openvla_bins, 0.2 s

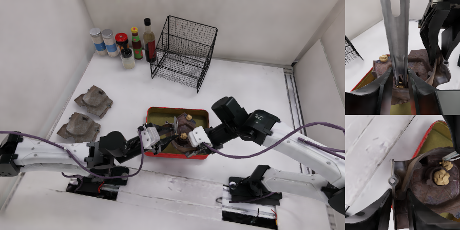R 88 119 692, -73 52 45, -42 -85 30, 24. L 1 60 669, 91 -40 14, 42 85 -33, 21. Camera 826, 2 -50 -86

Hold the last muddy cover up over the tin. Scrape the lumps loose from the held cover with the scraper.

128 129 129 126 128 128 0 128 128 128 128 128 128 0
